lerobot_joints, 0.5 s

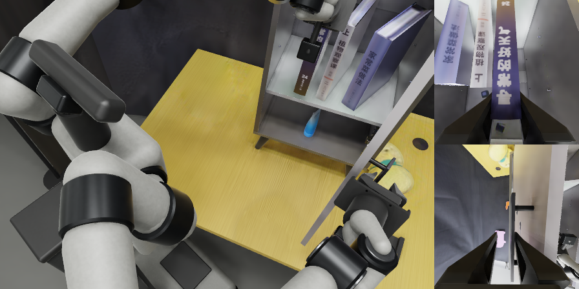R joints -117 118 -113 -119 -100 -11 10, 308 -396 523, 94 6 -35, -7 100 0, 32. L joints -106 9 -71 -73 -34 -10 -78, 557 -91 603, 73 23 -64, -29 96 2, 35. Camera -106 -365 1064, 41 38 -83, 69 -73 1
{"right_j1.pos": -117.5, "right_j2.pos": 117.7, "right_j3.pos": -112.7, "right_j4.pos": -118.6, "right_j5.pos": -100.1, "right_j6.pos": -11.0, "right_j7.pos": 9.8, "right_grip.pos": 36, "left_j1.pos": -106.4, "left_j2.pos": 8.7, "left_j3.pos": -71.2, "left_j4.pos": -73.5, "left_j5.pos": -33.8, "left_j6.pos": -9.9, "left_j7.pos": -77.7, "left_grip.pos": 39}

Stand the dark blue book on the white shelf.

{"right_j1.pos": -117.5, "right_j2.pos": 117.7, "right_j3.pos": -112.7, "right_j4.pos": -118.6, "right_j5.pos": -100.1, "right_j6.pos": -11.0, "right_j7.pos": 9.8, "right_grip.pos": 35, "left_j1.pos": -104.3, "left_j2.pos": 7.7, "left_j3.pos": -70.1, "left_j4.pos": -67.7, "left_j5.pos": -37.2, "left_j6.pos": -13.5, "left_j7.pos": -75.3, "left_grip.pos": 0}
